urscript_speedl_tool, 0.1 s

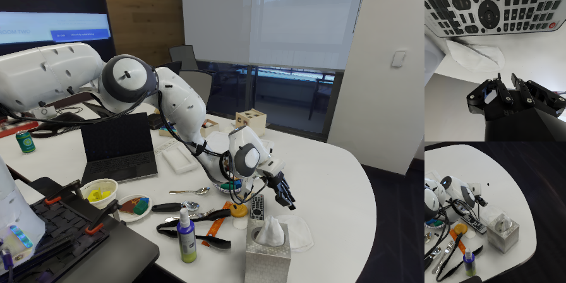R 276 589 628, 58 80 -16, 27 0 96, 35. Camera 646, -1 46 89, 100 2 0

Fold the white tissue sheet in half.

speedl(in_tool([0.002, -0.005, 0.003, 0.00, 0.00, 0.00]), a=5)
rq_move(152)
